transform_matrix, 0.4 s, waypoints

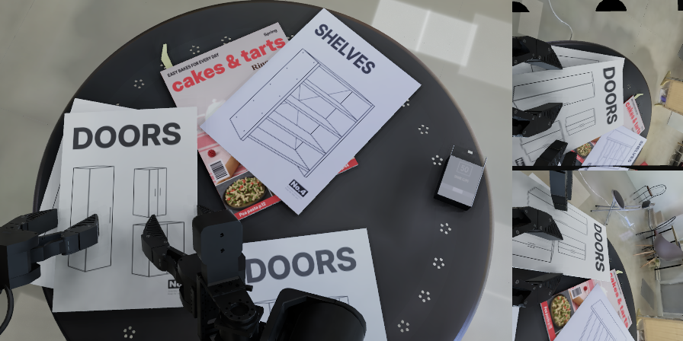R 377 157 64, 54 57 -62, 52 -81 -28, 62. L 336 300 57, 56 -18 -81, 8 -96 27, 62. Camera 197 -8 941, 30 9 -95, 27 -96 0
right matrix: 0.657 0.524 0.542 0.377 0.174 -0.805 0.567 0.157 0.733 -0.278 -0.620 0.064; gripper: 0.062
left matrix: 0.821 0.080 0.565 0.336 0.215 -0.960 -0.177 0.300 0.528 0.267 -0.806 0.057; gripper: 0.062

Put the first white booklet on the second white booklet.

right matrix: 0.689 0.399 0.606 0.363 0.055 -0.861 0.505 0.206 0.723 -0.314 -0.615 0.041; gripper: 0.060
left matrix: 0.844 -0.094 0.527 0.363 0.070 -0.957 -0.283 0.339 0.531 0.276 -0.801 0.036; gripper: 0.060
